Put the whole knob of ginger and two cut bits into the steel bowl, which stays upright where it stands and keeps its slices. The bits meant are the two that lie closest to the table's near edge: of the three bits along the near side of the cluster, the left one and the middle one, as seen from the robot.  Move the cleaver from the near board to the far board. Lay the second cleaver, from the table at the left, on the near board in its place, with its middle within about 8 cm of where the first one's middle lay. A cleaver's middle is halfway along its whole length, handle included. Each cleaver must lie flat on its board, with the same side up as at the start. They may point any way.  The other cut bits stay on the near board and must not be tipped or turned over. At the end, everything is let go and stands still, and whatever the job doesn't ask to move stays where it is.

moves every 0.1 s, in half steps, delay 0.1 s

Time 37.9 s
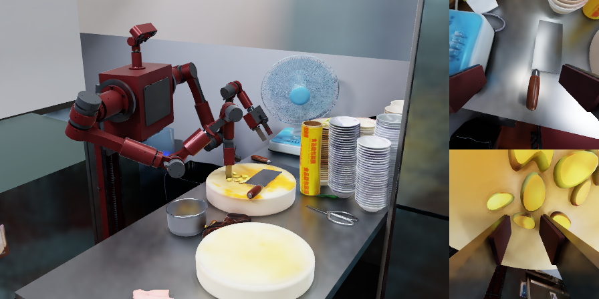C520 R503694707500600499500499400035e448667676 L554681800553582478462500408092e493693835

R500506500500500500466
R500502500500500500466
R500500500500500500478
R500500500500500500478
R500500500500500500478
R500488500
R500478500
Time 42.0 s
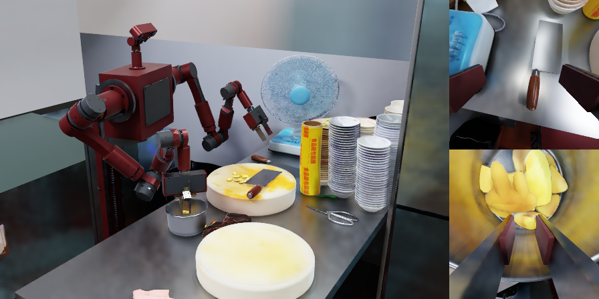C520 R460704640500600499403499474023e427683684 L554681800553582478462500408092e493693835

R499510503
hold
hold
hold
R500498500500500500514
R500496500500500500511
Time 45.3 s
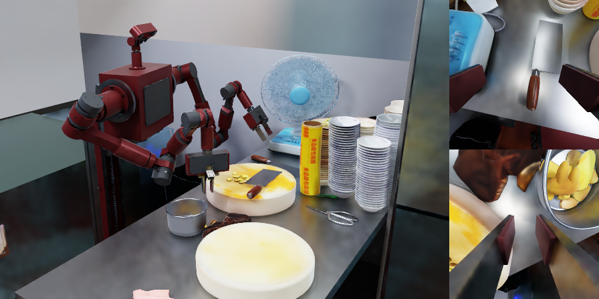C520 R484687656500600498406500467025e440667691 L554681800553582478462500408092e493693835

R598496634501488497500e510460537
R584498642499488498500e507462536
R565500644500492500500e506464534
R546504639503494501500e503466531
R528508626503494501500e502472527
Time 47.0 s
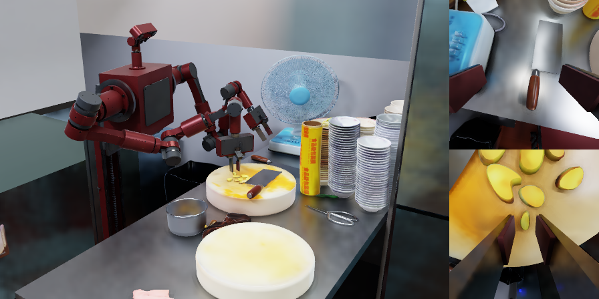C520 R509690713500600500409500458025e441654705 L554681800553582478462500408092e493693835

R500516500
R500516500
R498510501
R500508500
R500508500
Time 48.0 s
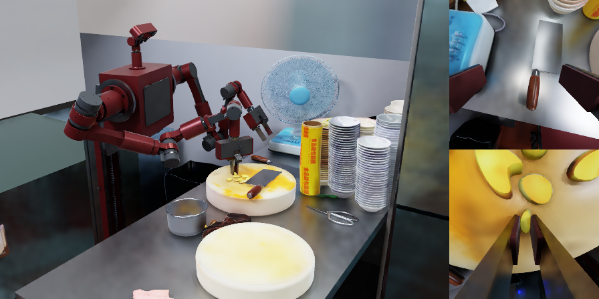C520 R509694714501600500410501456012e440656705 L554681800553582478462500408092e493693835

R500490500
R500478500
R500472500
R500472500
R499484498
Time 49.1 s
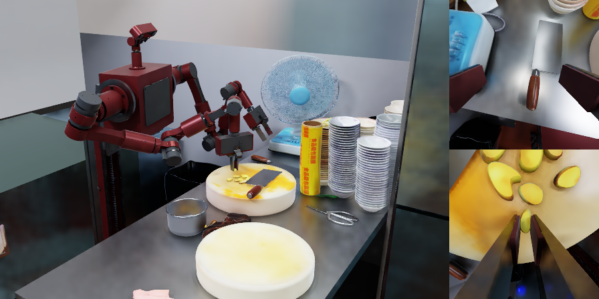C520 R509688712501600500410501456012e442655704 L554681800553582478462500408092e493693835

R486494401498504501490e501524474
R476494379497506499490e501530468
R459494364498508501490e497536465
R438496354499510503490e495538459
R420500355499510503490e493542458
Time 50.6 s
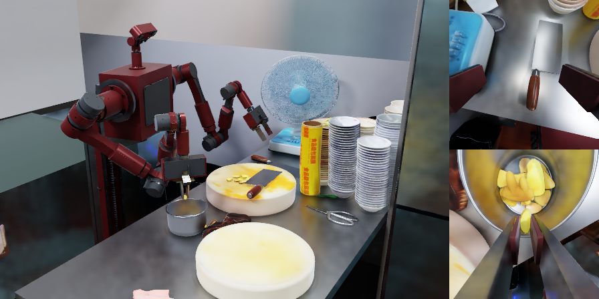C520 R460687642501600500404501473012e435677680 L554681800553582478462500408092e493693835

hold
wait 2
R500524496e486510508
R500578489499500503490e452530527
R499620492e426542543
R498602501502500499490e435532537
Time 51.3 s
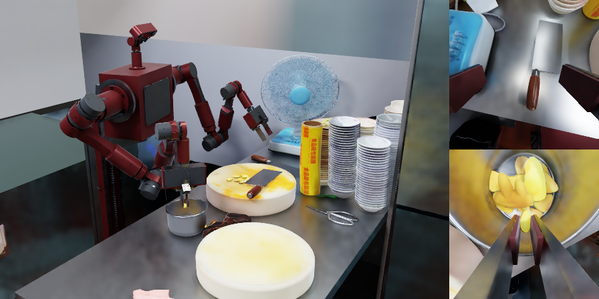C520 R460698640500600498403500474012e431681682 L554681800553582478462500408092e493693835

R498546505e470514518
R499510503
hold
hold
hold
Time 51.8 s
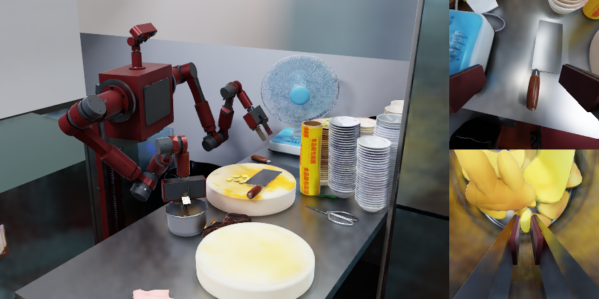C520 R460708640500600499403500474012e423685687 L554681800553582478462500408092e493693835

hold
R501498502502500499514
R500496500500500500511
R500486500
R500478500
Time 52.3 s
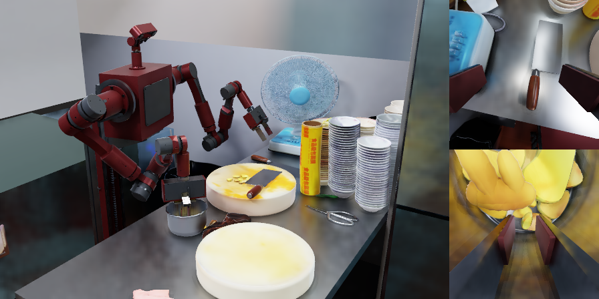C520 R460707640500600500403500474024e424684686 L554681800553582478462500408092e493693835

R500474500
R500472500
R500472500
R500474500
R500474500
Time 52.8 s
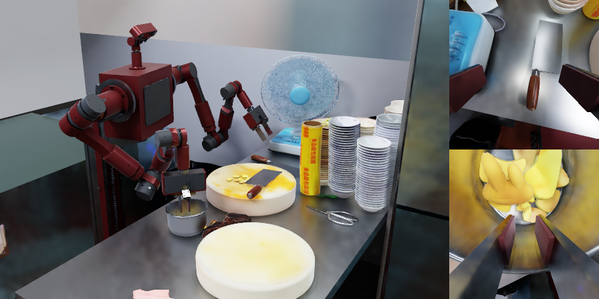C520 R460700641500600500403500474024e428682685 L554681800553582478462500408092e493693835

R500472500
R502472499e523478504
R502474499e523474510
R501472502
R500472500
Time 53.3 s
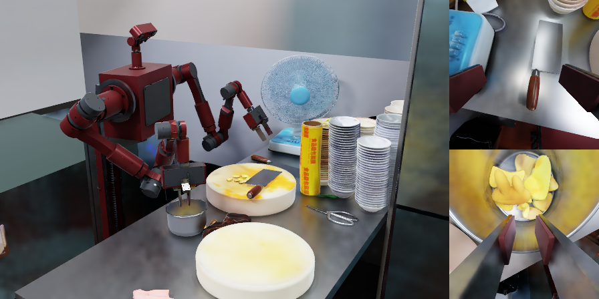C520 R460693640500600499403500474024e433678684 L554681800553582478462500408092e493693835

R500474500502500499531
R500474500502500499531e523470515
R500484500500500500510e517474521
R501494504
hold
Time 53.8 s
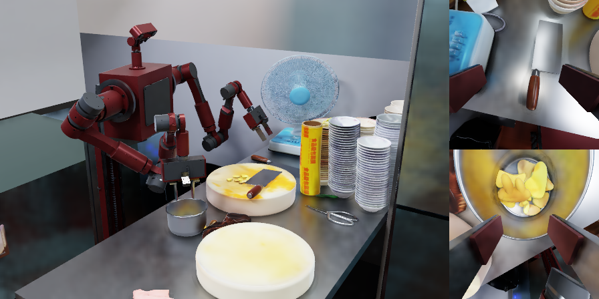C520 R460688641501600500404501474055e437674685 L554681800553582478462500408092e493693835

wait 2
R508498499499494498500e502498499
R529492498495478498500e506496493
R558486495492458495500e512494487
R584480496489438493500e518490480
R604474503485424493500e523486476
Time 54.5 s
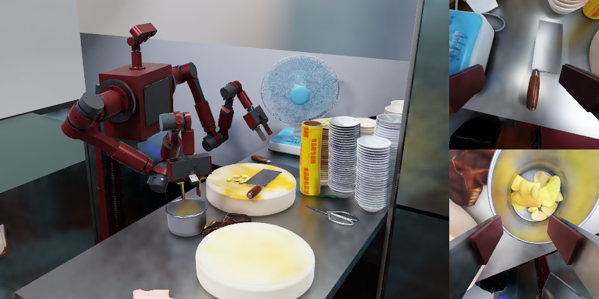C520 R469686640503600497412501452055e439673683 L554681800553582478462500408092e493693835

R620470512483412494500e526484473
R627470525481402496500e529480470
R627474535480396497500e530478467
R624480545479394501500e530478465
R614488553481398505500e531474463
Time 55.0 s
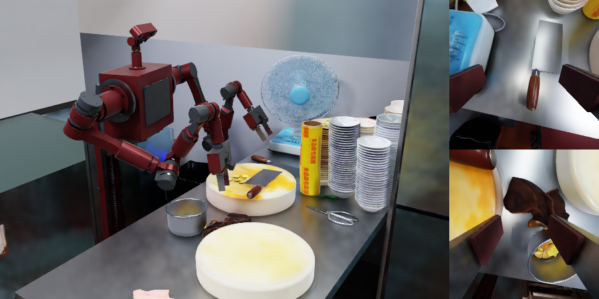C520 R501679647515598488483490402055e446668676 L554681800553582478462500408092e493693835

R600496556483402506500e531472463
R583506554486406509500e527472464
R568512551489416511500e526472467
R553516544492428512500e525472469
R539520535493438511500e520476473
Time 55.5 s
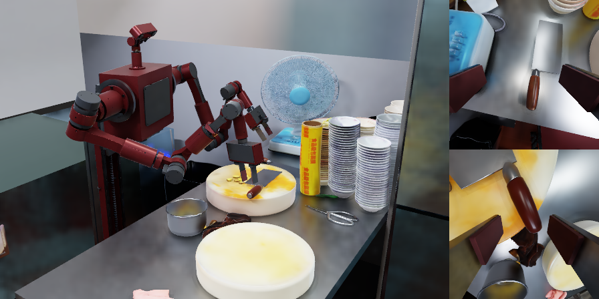C520 R524680661518598490565481427055e453661667 L554681800553582478462500408092e493693835

R529518525497452510500e515480477
R517514517499466509500e513484482
R510508509500480504500e507490491
R503502503500494500500e501498497
hold
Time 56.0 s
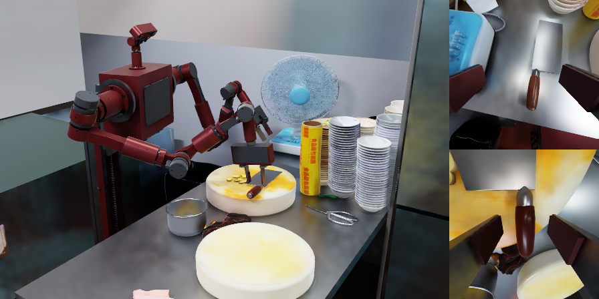C520 R529684667514599493587484453055e456657662 L554681800553582478462500408092e493693835

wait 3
R502510499
R502518499
R502522499
R502522499
R502520499
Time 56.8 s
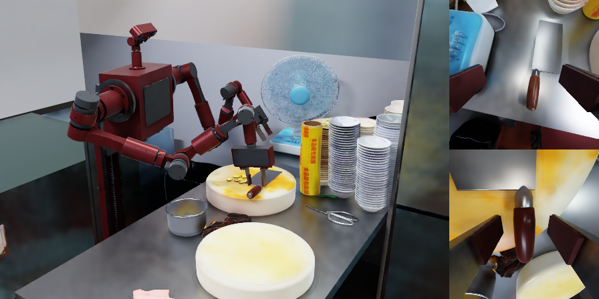C520 R530687666515599493587484453055e456658662 L554681800553582478462500408092e493693835

R504520499e495504515
R502512499e496502517
R499512498
R502514499
R502514499
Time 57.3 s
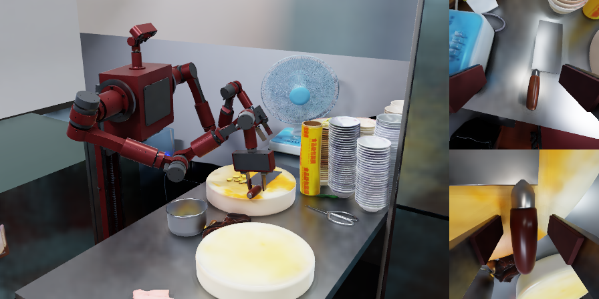C520 R530691665515599493587484453055e454660664 L554681800553582478462500408092e493693835

R502510499
R502508499
R500506500499500503460e500498511
R500502500499500503460e500498511
R501500502500500500468
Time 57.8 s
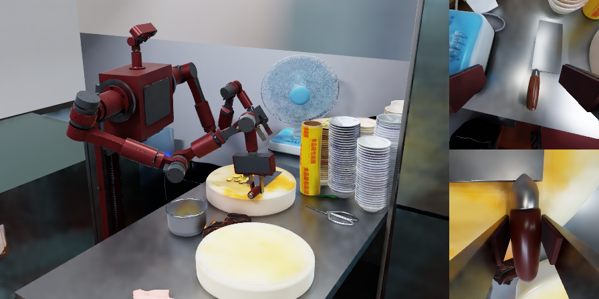C520 R531693665514599492587484453033e454661664 L554681800553582478462500408092e493693835

R500500500500500500469
R500500500500500500469
R500488500
R500476500
R500474500
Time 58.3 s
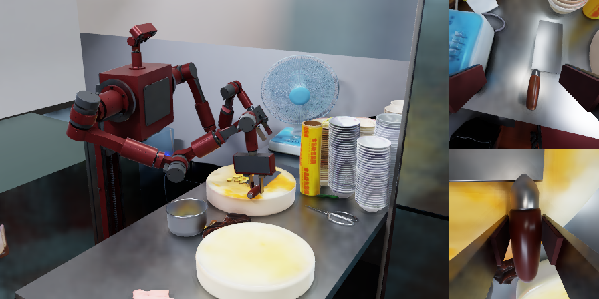C520 R530692665513599492587485453033e454660665 L554681800553582478462500408092e493693835

R500472500
R500484500
R502496499
hold
hold
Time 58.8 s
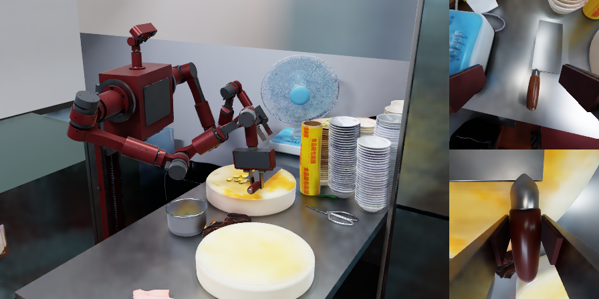C520 R530688665513599492587485453033e456658664 L554681800553582478462500408092e493693835

hold
R501500468500510500490e499502487
R501500384500536500490e503500452
R491502283499566498490e505498411
R465502203499590498490e499494374
R426498169500604500490e492488355
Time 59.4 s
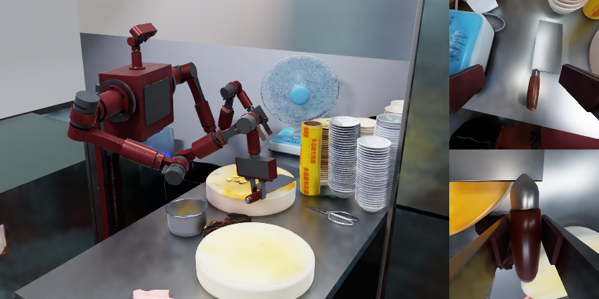C520 R529688634510599489566485426033e456657653 L554681800553582478462500408092e493693835

R445496303500562500490e493490413
R424496317500558500490e485490416
R386494272500580500490e476484391
R370492275498580501490e471482389
R412494369500546500490e479488433
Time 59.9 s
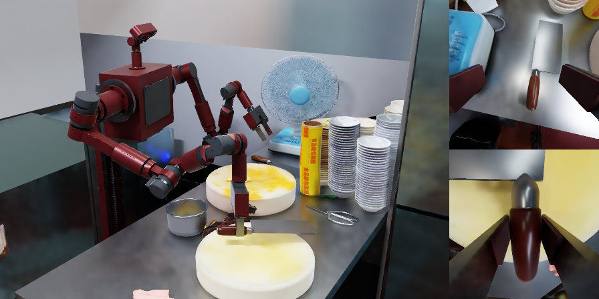C520 R505687571500599484499484401033e452654625 L554681800553582478462500408092e493693835

R465498451500516500490e490496474
R495500493
hold
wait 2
R500516500e496508501
R502550499e489524506
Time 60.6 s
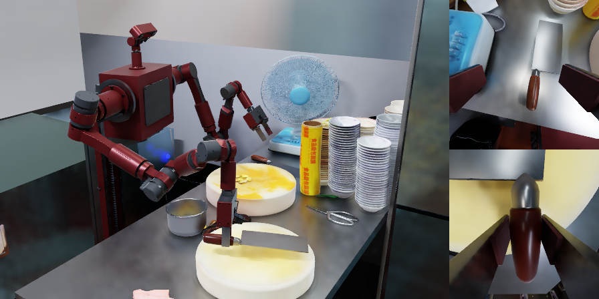C520 R498687560498599484486484402033e450653618 L554681800553582478462500408092e493693835

R500558500e486528508
R499532503e493516505
R500506500
hold
hold
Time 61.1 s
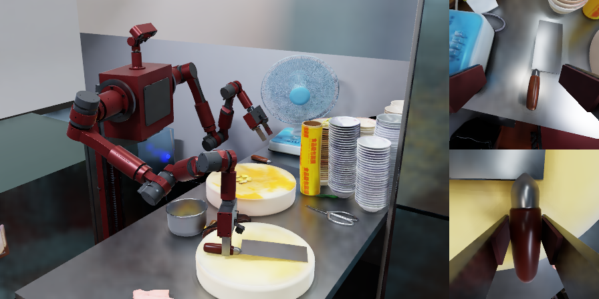C520 R498695560497599484486484402033e448657619 L554681800553582478462500408092e493693835

hold
R500498500500502500515
R501498502500502500515
R501486502500500500509
R501478504
R501474504
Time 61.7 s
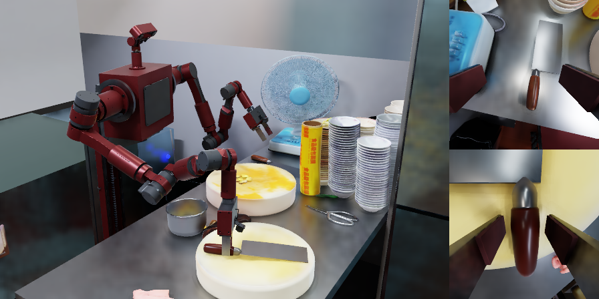C520 R498694560498599485485484402048e449656619 L554681800553582478462500408092e493693835

R500474504
R500474504500500500540
R502474506500500500540
R502474506500500500522
R501474504
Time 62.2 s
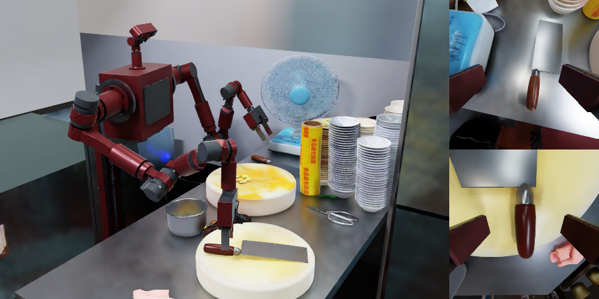C520 R498687561498599485485485402090e450653618 L554681800553582478462500408092e493693835

R500474504e500490489
R500472504e500490489
R501484502
R500496500
hold
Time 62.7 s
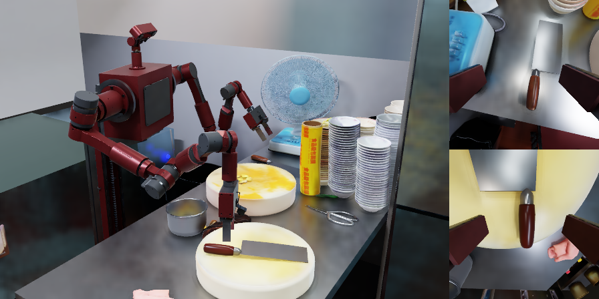C520 R499681563499599485486485402092e451651617 L554681800553582478462500408092e493693835

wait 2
L499526487505508509500e497502499
L495590463516524526500e489506500
L484638453521534539500e482512503
L480618465515526535500e484510504
L488552485506510517500e494504502
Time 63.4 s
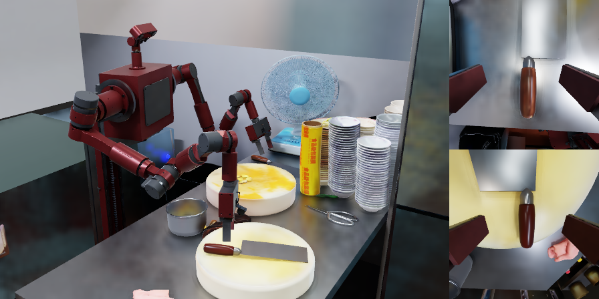C520 R499681563499599485486485402092e451651617 L552700793532593481446501416092e491694835

L497510497
hold
hold
hold
L500510500500500500462
L500520500500502500463
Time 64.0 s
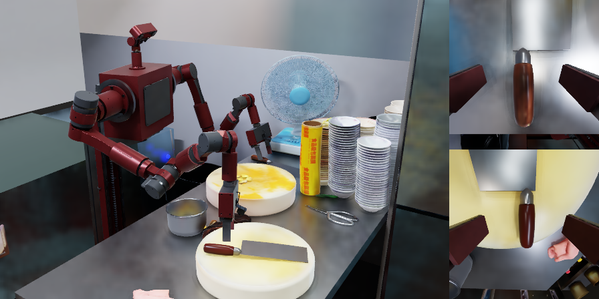C520 R499681563498599485486485402092e451651617 L551704792528594481444500417081e490695836

L499522498500502500485
L500520500
L502514499
L500514500
L500514500
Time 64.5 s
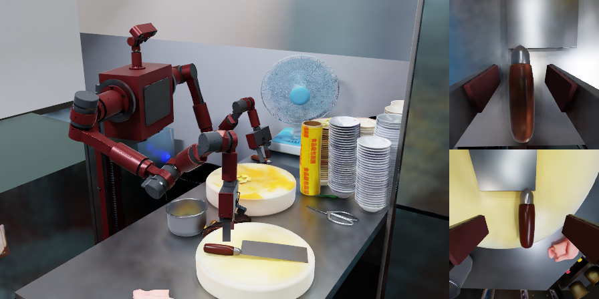C520 R499681563498599485486485402092e451651617 L551709792528594480443499418056e487697837

L500516500
L500512500
L500510500
L500504500500500500460
L500502500500500500460
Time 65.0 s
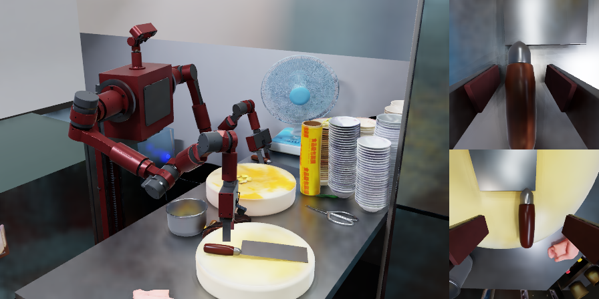C520 R499681563498599485486485402092e451651617 L551712791528594480444499417045e486697838

L501500502500500500468
L500500500500500500468
L500500500500500500468
L500490500
L500478500
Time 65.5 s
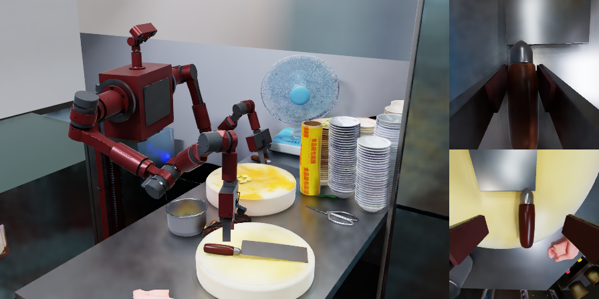C520 R499681563498599485486485402092e451651617 L551712792528594481444499417033e486697838

L500472500
L502472499
L502484499
L502496499
hold
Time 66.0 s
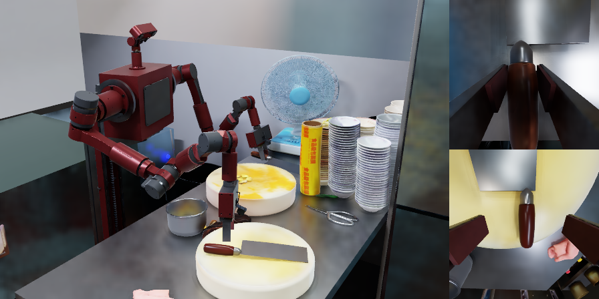C520 R499681563498599485486485402092e451651617 L551707792527594481443500418033e490695836

hold
L489474493499510503490e514492486
L468420484498534505490e546468459
L455380483499552503490e569450440
L462398491500544500490e557454448
L484454497499520498490e526478477
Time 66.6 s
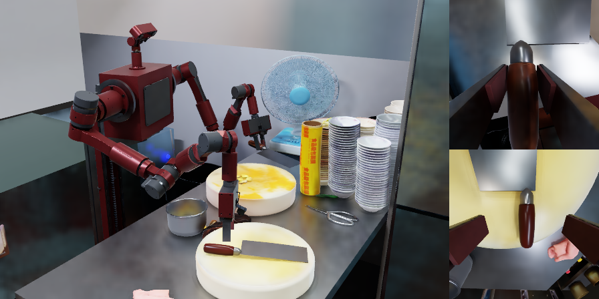C520 R499681563498599485486485402092e451651617 L544691790519595475424498435033e497690829

L497490499
hold
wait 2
L503500492500502500490e502498495
L511500468499508503490e507492485
L520500439499516503490e514484469
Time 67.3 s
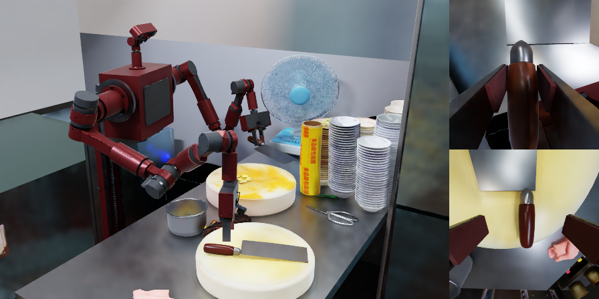C520 R499681563498599485486485402092e451651617 L543687788517595473420498440033e501687825

L526498411498524501490e518478457
L530496388496532501490e523470447
L528494372496536501490e524462440
L525494362497536499490e524456433
L521496357497538499490e523452431
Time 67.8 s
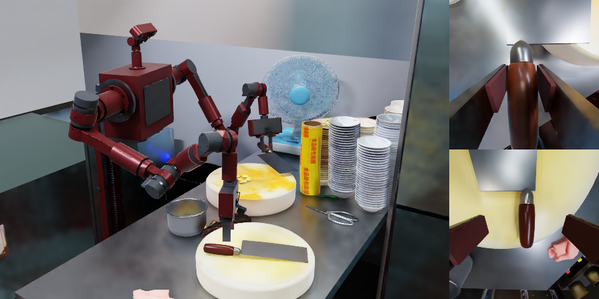C520 R499681563498599485486485402092e451651617 L550688761508594468407495463033e506679813

L515494360497538499490e521446432
L507494367499536496490e518446433
L501494378499534496490e513448439
L497496396499530496490e510452447
L496496416500524496490e507458457
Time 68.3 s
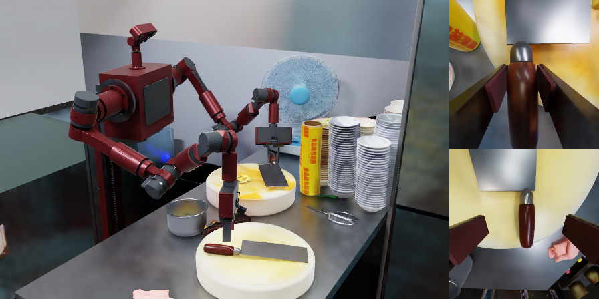C520 R499681563498599485486485402092e451651617 L553688727498594466400497496033e510666797

L496496439500518496490e505468468
L497496465499510498490e502482482
L499498487e500494494
hold
hold
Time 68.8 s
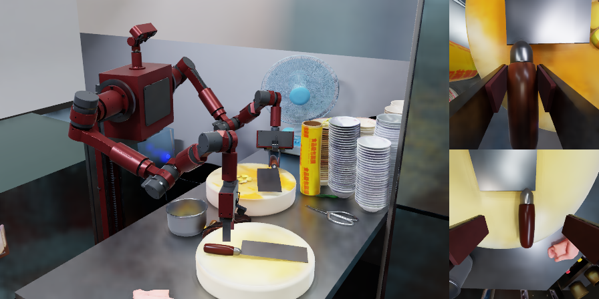C520 R499681563498599485486485402092e451651617 L552687717496594467400499507033e511660790

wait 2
L500510500e496506501
L500530500e492516507
L500534500e492518507
L498518501e495510504
hold
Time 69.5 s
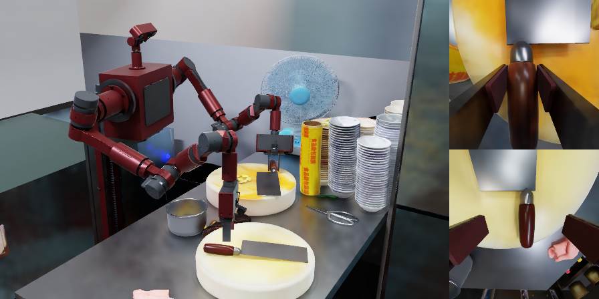C520 R499681563498599485486485402092e451651617 L552692716496594466400498507033e510662791

hold
hold
hold
L500500500500500500514
L500498500500500500514
L500486500500500500509
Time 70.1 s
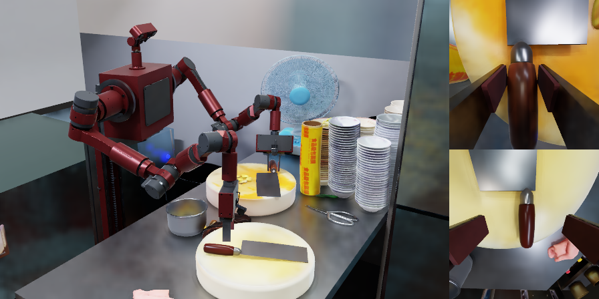C520 R499681563498599485486485402092e451651617 L552692716496594466400498507043e510662791

L500476500
L500474500
L500474500
L500474500500500500540
L499474498500500500540
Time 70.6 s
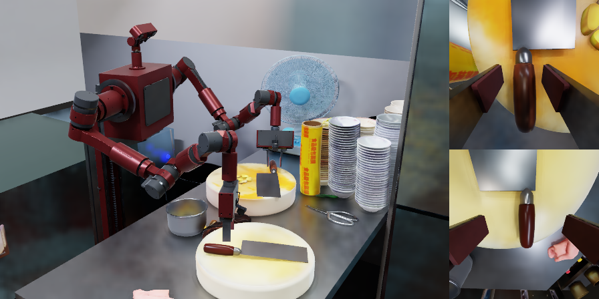C520 R499681563498599485486485402092e451651617 L552686716497594466400499508060e511660790

L500474500500500500521
L500474500500500500505
L500474500
L500472500
L500484500
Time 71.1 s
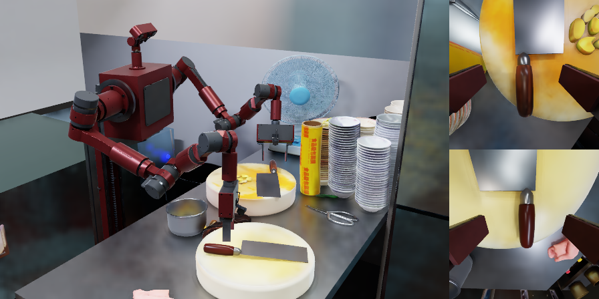C520 R499681563498599485486485402092e451651617 L552679716497594466400499508092e513656789

L499496498
hold
hold
hold
hold
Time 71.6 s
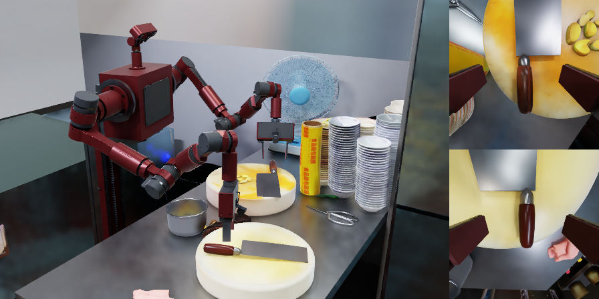C520 R499681563498599485486485402092e451651617 L553678716497594466400500508092e513655788

hold
hold
hold
hold
hold
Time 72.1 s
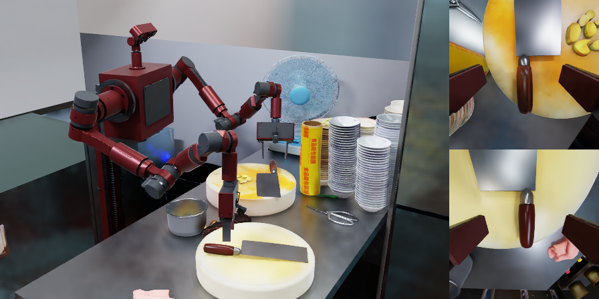C520 R499681563498599485486485402092e451651617 L552678716497594466400499508092e513655788

hold
hold
hold
hold
hold
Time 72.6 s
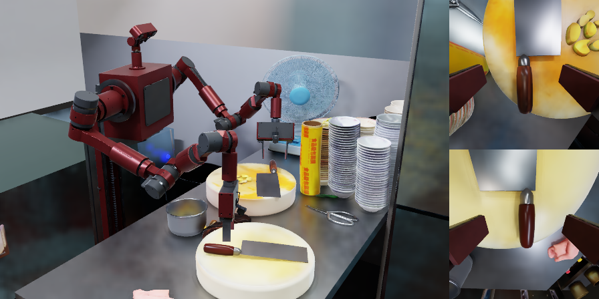C520 R499681563498599485486485402092e451651617 L552678716497594466400499508092e513655788

done
